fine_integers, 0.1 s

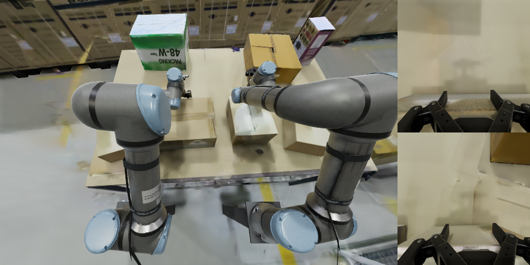R 745 -330 128, 29 1 -96, 5 -100 1, 88. L 728 120 110, 30 1 -95, 6 -100 1, 87. Camera 82 -1 905, 44 0 -90, 0 -100 0
74546,-32956,12758,-31040,-850,-4598,8760,72797,12045,10964,-31026,-876,-4796,8722

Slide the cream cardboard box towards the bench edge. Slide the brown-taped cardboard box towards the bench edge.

73050,-32752,12935,-31041,-838,-4616,8760,71125,11949,10770,-31041,-852,-4697,8735
